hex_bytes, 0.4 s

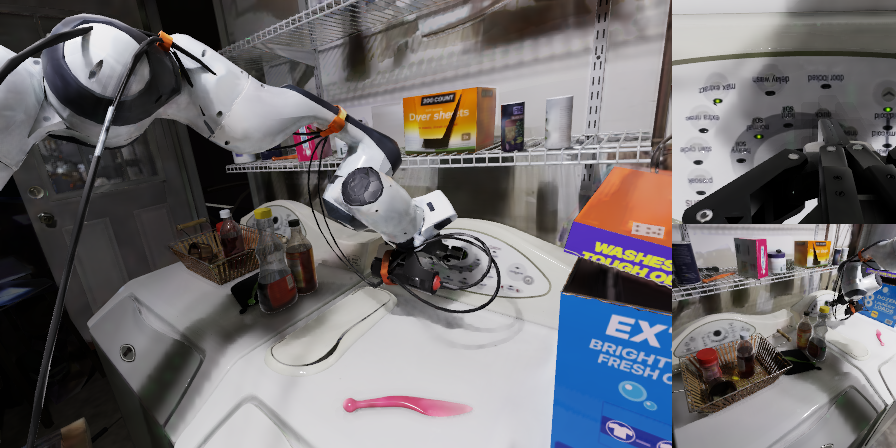R 206 325 689, 53 66 52, -70 1 71, 0. Camera 417, -4 29 96, 99 12 0

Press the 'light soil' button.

85E7308DD80D809807FF5
